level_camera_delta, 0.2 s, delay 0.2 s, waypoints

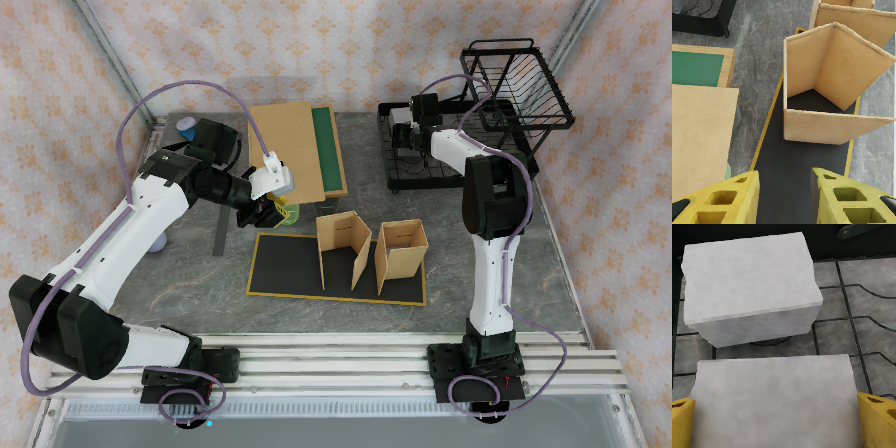R 218 777 722, 3 72 69, 100 -1 -3, 80. L -106 624 390, 69 71 14, 22 -2 -98, 30. Camera 854, 0 87 49, 100 0 0

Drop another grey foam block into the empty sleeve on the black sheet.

R500477495501500500496 L500500500500500499501
